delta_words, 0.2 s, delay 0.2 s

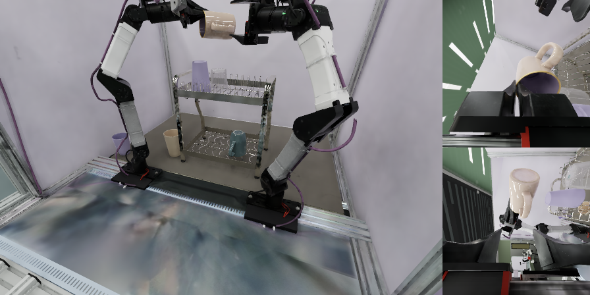R 44 -25 741, -55 -2 84, -1 100 2, 80. L -55 -50 867, 99 -10 5, 11 94 -32, 4. Camera 584, 0 51 86, 100 0 0

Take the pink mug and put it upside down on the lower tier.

R right 0 tipaway 0 open 1 L left 3 up 11 near 1 tipaway 1 tipright 2 close 4
